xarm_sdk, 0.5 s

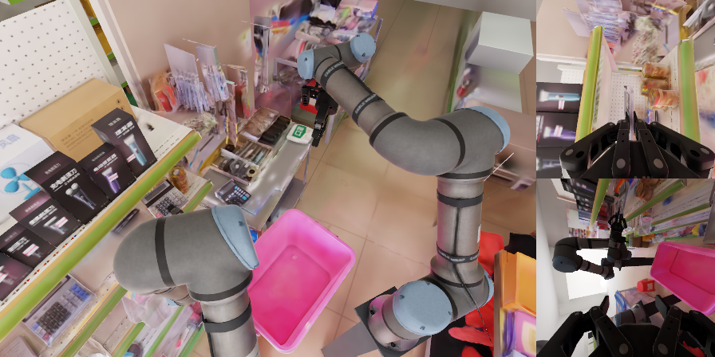R 518 -288 570, -60 64 -47, 33 -34 -88, 88. L 551 195 447, 93 35 -7, -3 -11 -99, 10. Camera 16 107 1186, 56 -26 -79, -42 -91 0
right.set_servo_cartesian([518.1, -288.3, 570.4, -118.3, -0.7, 43.3])
right.set_gripper_position(849)
left.set_servo_cartesian([551.0, 195.2, 447.0, -93.9, -5.0, -68.9])
left.set_gripper_position(95)

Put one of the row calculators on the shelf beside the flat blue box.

right.set_servo_cartesian([518.2, -288.5, 570.4, -118.3, -0.7, 43.3])
right.set_gripper_position(846)
left.set_servo_cartesian([517.6, 286.0, 444.8, -98.1, -0.1, -52.6])
left.set_gripper_position(0)
